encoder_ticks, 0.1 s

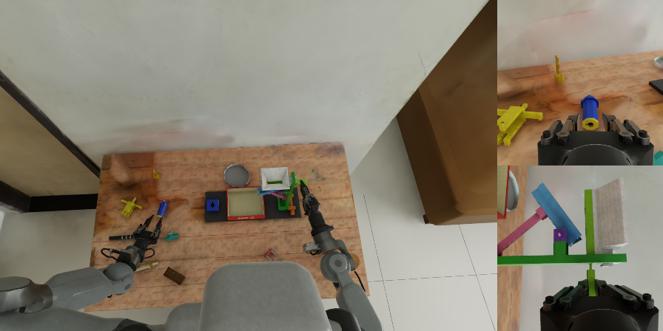R joints 87 -55 -149 120 -61 -3 5, 490 -228 220, 97 25 -1, 0 2 100, 12. L joints 156 15 -59 -106 -72 -36 -25, 434 330 43, 87 -24 -43, -26 -97 1, 37. Camera 48 -18 1272, 44 -2 -90, -4 -100 0
3036,1418,352,3409,1352,2012,2102,12,3821,2221,1374,838,1224,1637,1760,37

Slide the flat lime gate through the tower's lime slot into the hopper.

3042,1413,343,3411,1346,2008,2098,0,3821,2221,1374,838,1224,1637,1760,37
